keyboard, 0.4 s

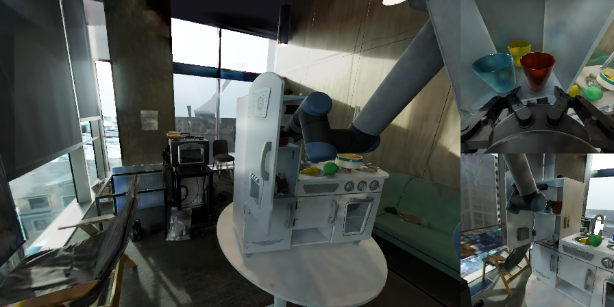R 249 115 769, 0 50 87, 100 0 0, 76. Camera 754, 1 23 97, 100 -3 0

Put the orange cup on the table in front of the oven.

> w21 x1
